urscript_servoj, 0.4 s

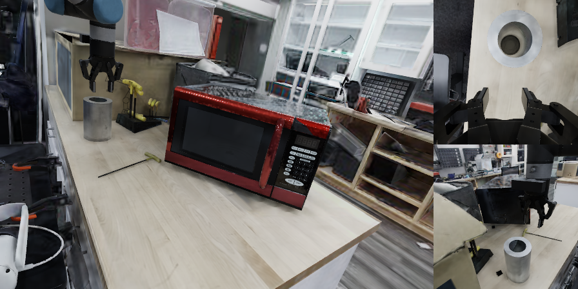R joints -159 -75 102 -119 -87 -76, 472 342 222, 1 5 -100, 99 13 2, 47. Camera 255 -587 439, 60 71 -37, 80 -57 19
servoj([-2.7684, -1.3107, 1.7863, -2.0752, -1.5220, -1.3271])
rq_move(115)

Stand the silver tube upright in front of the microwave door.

servoj([-2.6115, -1.2216, 1.7035, -2.0510, -1.5713, -1.3057])
